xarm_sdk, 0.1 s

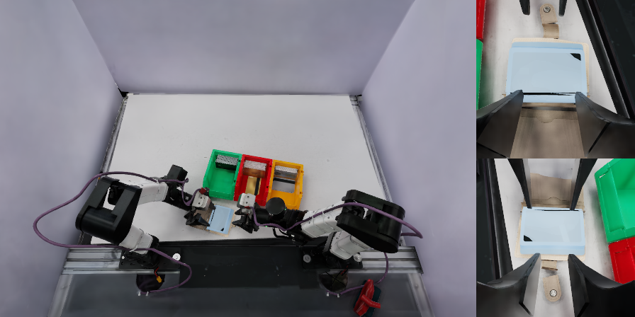R 128 17 60, 23 90 -36, 97 -24 1, 31. L 146 112 31, -23 -86 -46, -97 24 3, 60. Camera -169 17 957, 52 -1 -86, 0 -100 1
right.set_servo_cartesian([127.8, 17.3, 59.7, 178.3, -68.9, 77.6])
right.set_gripper_position(285)
left.set_servo_cartesian([145.8, 112.2, 30.6, 176.2, -62.8, -100.4])
left.set_gripper_position(560)

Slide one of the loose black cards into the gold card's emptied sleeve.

right.set_servo_cartesian([127.4, 15.8, 52.7, 179.7, -66.7, 76.1])
left.set_servo_cartesian([150.4, 110.3, 33.4, 179.1, -62.5, -102.8])
left.set_gripper_position(556)
